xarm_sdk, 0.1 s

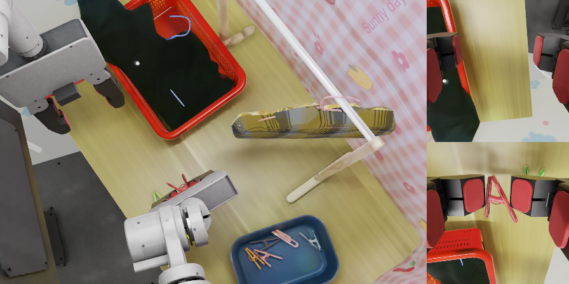R 320 -27 95, -4 21 -98, -97 -23 -1, 12. L 170 192 225, 2 -9 -100, -99 -13 0, 106. Camera 353 -145 1187, 6 19 -98, 96 -29 0
right.set_servo_cartesian([320.3, -27.1, 95.2, -179.3, 12.5, -76.8])
right.set_gripper_position(97)
left.set_servo_cartesian([170.2, 192.3, 224.6, -179.8, -5.1, -82.7])
left.set_gripper_position(850)

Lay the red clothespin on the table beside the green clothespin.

right.set_servo_cartesian([234.8, 52.3, 111.2, -179.8, 18.8, -72.4])
right.set_gripper_position(25)
left.set_servo_cartesian([170.1, 192.2, 224.7, -179.8, -5.1, -82.7])
